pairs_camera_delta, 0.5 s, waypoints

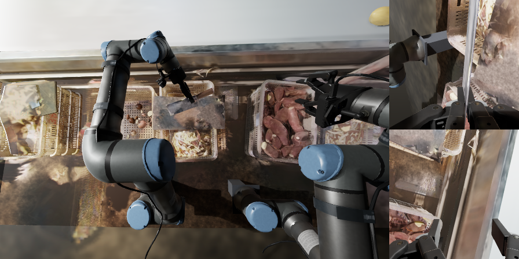R 359 -131 486, -24 -41 88, -27 -84 -47, 62. L -14 -150 729, 48 73 49, -10 -51 86, 4. Camera 1171, -3 -12 -99

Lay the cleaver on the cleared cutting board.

R: position x=-219 y=-35 z=+120 rotation rx=+0.8 ry=+0.3 rz=-10.1 grip=-1 | L: grip=-4
